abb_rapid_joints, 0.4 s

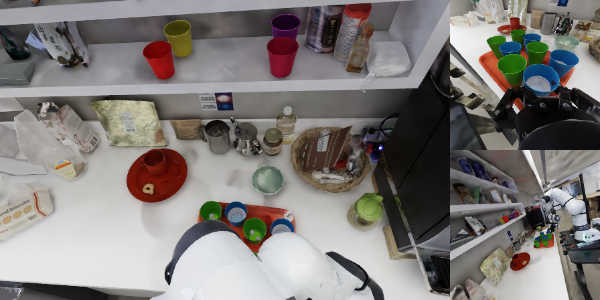R joints -28 37 -33 -134 83 101 11, 351 -257 59, 66 54 -51, 64 -77 1, 68. Camera 138 -199 1029, 56 12 -82, 7 -99 -11
MoveAbsJ [-27.8,37.3,-33.3,-134.1,83.5,100.7,11.3], vmax, fine, tool0;
g_MoveTo 68.0;

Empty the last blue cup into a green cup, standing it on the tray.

MoveAbsJ [-27.8,39.4,-33.4,-132.6,83.3,99.4,11.5], vmax, fine, tool0;
g_MoveTo 28.3;
